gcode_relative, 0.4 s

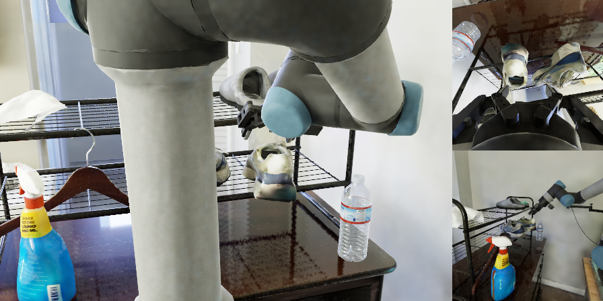R 563 -135 293, 66 8 -74, 3 99 13, 85. Camera -365 162 588, 92 -21 -32, -22 -98 0

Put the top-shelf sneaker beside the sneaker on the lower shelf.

G91 G1 X-0.1 Y-0.8 Z1.3 A0.0 B0.0 C0.0 S85.0
